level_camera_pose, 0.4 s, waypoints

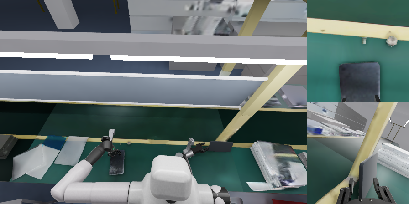R 450 1159 462, 92 0 40, 36 -38 -85, 42. L -304 1159 384, 2 100 4, 100 -2 8, 60. Camera 1245, 0 78 63, 100 0 0
R612790365592500540536462415042 L424790346502600504600498508060

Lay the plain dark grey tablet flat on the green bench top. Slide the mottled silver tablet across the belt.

R619790368597500526524462411042 L423796360500600503600500508060
